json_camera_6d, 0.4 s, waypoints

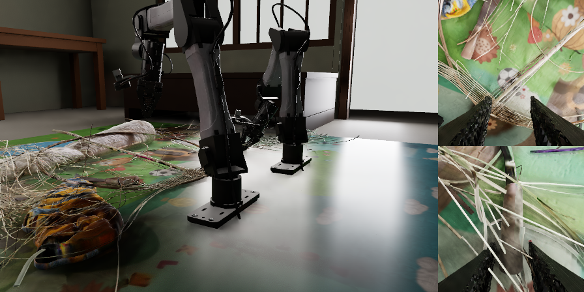R 90 3 1343, -56 82 15, 0 -18 98, 41. L -204 -95 999, -14 98 17, -20 -20 96, 47. Camera 277, 0 -98 -19
{"right": {"position": [0.090, 0.003, 1.343], "rotation": [-0.830, -0.547, -0.105, -0.005, -0.182, 0.983], "gripper": 0.041}, "left": {"position": [-0.204, -0.095, 0.999], "rotation": [-0.969, -0.097, -0.225, -0.203, -0.199, 0.959], "gripper": 0.047}}

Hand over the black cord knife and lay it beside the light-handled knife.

{"right": {"position": [0.089, 0.002, 1.343], "rotation": [-0.830, -0.547, -0.109, -0.007, -0.185, 0.983], "gripper": 0.040}, "left": {"position": [-0.202, -0.095, 0.995], "rotation": [-0.972, -0.092, -0.217, -0.197, -0.187, 0.962], "gripper": 0.048}}
